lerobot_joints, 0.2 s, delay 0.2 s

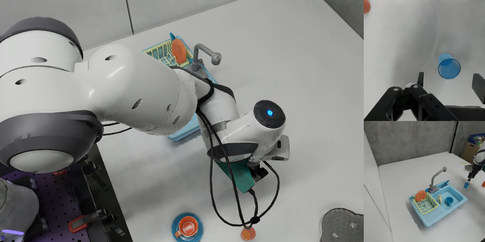R joints -15 45 1 -100 0 146 -25, 642 -159 116, 2 2 -100, -19 98 2, 67. Camera 336 -362 984, 22 43 -87, 89 -45 0
{"j1.pos": -15.1, "j2.pos": 45.4, "j3.pos": 0.5, "j4.pos": -100.0, "j5.pos": 0.0, "j6.pos": 145.7, "j7.pos": -24.5, "grip.pos": 76}

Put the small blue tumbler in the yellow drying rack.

{"j1.pos": -12.4, "j2.pos": 48.9, "j3.pos": -0.6, "j4.pos": -96.0, "j5.pos": -0.7, "j6.pos": 144.2, "j7.pos": -21.2, "grip.pos": 77}
